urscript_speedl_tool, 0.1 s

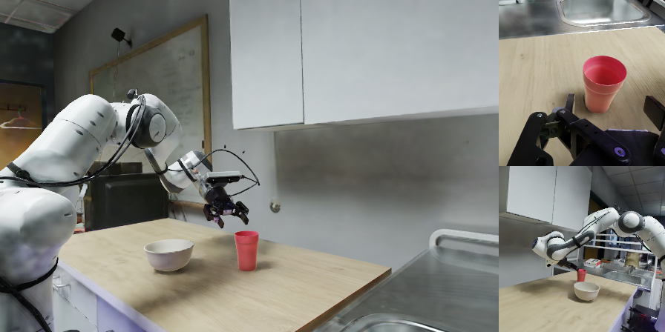R -49 219 1037, 46 49 -74, -85 -1 -53, 87. Camera 341, 0 3 100, 100 2 0

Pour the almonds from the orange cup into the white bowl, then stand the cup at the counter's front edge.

speedl(in_tool([0.034, 0.013, 0.116, -0.01, 0.02, -0.01]), a=5)
rq_move(2)
